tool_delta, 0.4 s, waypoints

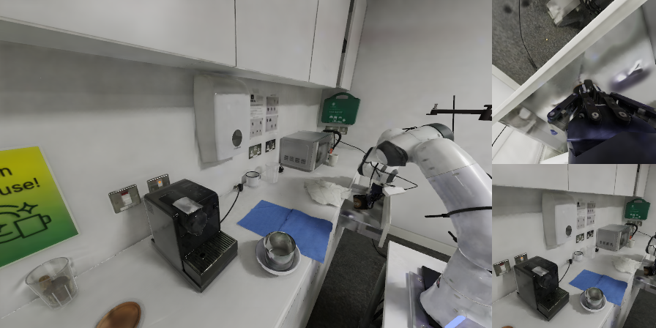R 842 656 965, -4 99 11, -97 -1 -26, 18. Camera 545, 0 36 93, 100 0 0

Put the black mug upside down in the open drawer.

R497488536501498499482
